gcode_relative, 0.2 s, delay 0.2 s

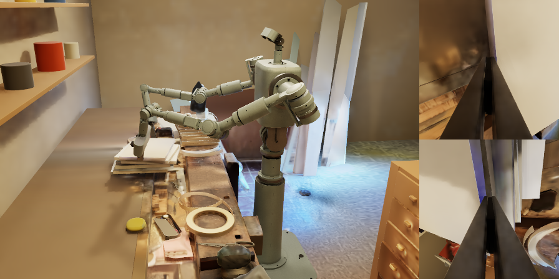R 641 -356 217, -16 40 -90, -26 -90 -35, 0. L 696 -40 214, 15 -43 -89, -27 -89 38, 0. Camera 508 1779 970, -9 -93 -34, -100 10 0

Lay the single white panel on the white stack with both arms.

T1 G91 G1 X-0.1 Y-3.7 Z1.9
T2 G91 G1 X0.0 Y2.8 Z2.8 A-0.3 B0.1 C0.0 S0.0
